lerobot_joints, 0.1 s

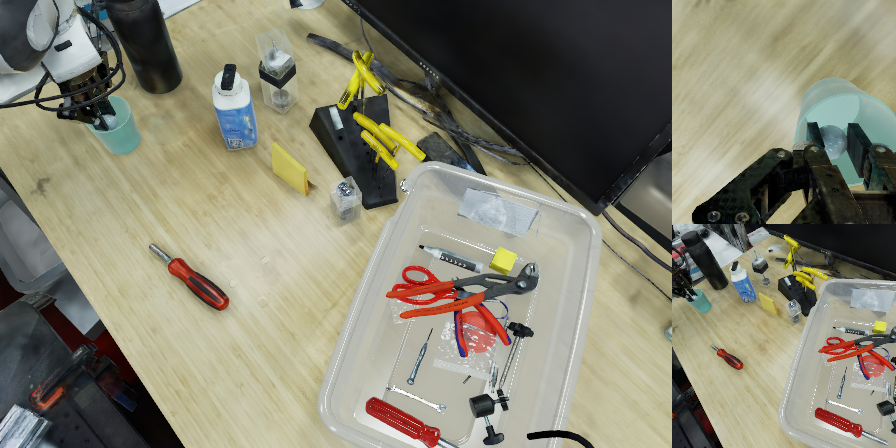R joints 42 24 -2 -117 0 142 94, 454 383 84, -1 -2 -100, 83 56 -2, 24. Camera 309 -282 813, 33 32 -89, 69 -72 0
{"j1.pos": 41.9, "j2.pos": 23.8, "j3.pos": -1.6, "j4.pos": -117.2, "j5.pos": 0.2, "j6.pos": 141.5, "j7.pos": 94.3, "grip.pos": 28}

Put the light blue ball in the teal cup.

{"j1.pos": 42.0, "j2.pos": 26.6, "j3.pos": -1.5, "j4.pos": -116.1, "j5.pos": 0.5, "j6.pos": 144.1, "j7.pos": 94.8, "grip.pos": 0}
